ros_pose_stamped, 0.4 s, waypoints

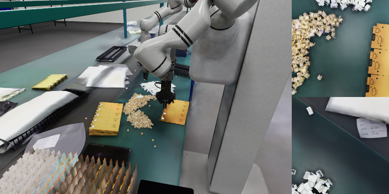R 350 -272 19, 0 0 -100, 58 -82 1, 15. L 164 81 39, 0 0 -100, -99 -11 0, 4. Camera 66 803 479, 22 -85 -48, -97 -25 0
right_pose: {position: {x: 0.3497, y: -0.2719, z: 0.0187}, orientation: {x: 0.953, y: 0.304, z: 0.002, w: 0.003}}
right_gripper: {position: 0.0152}
left_pose: {position: {x: 0.1642, y: 0.0806, z: 0.0386}, orientation: {x: 0.744, y: -0.669, z: -0.001, w: 0.001}}
left_gripper: {position: 0.0041}

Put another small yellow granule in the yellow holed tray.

right_pose: {position: {x: 0.3523, y: -0.2675, z: 0.0089}, orientation: {x: 0.953, y: 0.304, z: 0.000, w: 0.002}}
right_gripper: {position: 0.0000}
left_pose: {position: {x: 0.1645, y: 0.0815, z: 0.0219}, orientation: {x: 0.744, y: -0.668, z: -0.001, w: 0.000}}
left_gripper: {position: 0.0000}
